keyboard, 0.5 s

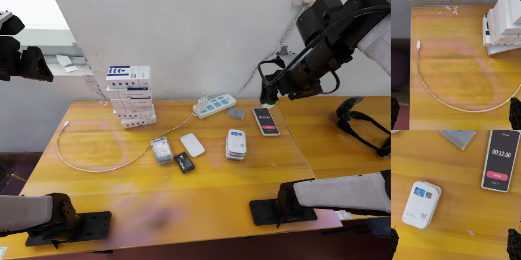R 258 299 368, -5 94 33, 98 -2 22, 94. L -379 237 331, -4 88 48, 100 1 6, 94. Camera 553, 4 78 62, 100 -6 0

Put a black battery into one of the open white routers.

R> a42 f31 s14 k3 q3 l1 x24
